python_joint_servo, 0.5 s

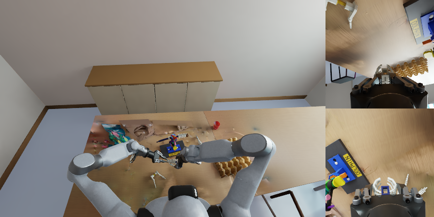R joints 68 63 -113 121 -79 26 -4, 393 -34 158, 19 30 -94, -96 25 -11, 57. L joints -43 -42 104 -96 119 19 -43, 406 26 169, -13 -81 -57, 96 -24 13, 16. Camera -54 53 1290, 66 -1 -75, -4 -100 -2
right.servo_j([1.181, 1.108, -1.973, 2.114, -1.385, 0.457, -0.069])
right.gripper.move(0.057)
left.servo_j([-0.744, -0.729, 1.824, -1.673, 2.074, 0.334, -0.759])
left.gripper.move(0.016)

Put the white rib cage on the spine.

right.servo_j([1.179, 1.111, -1.972, 2.110, -1.384, 0.457, -0.067])
right.gripper.move(0.069)
left.servo_j([-0.748, -0.727, 1.825, -1.681, 2.073, 0.330, -0.755])
left.gripper.move(0.000)
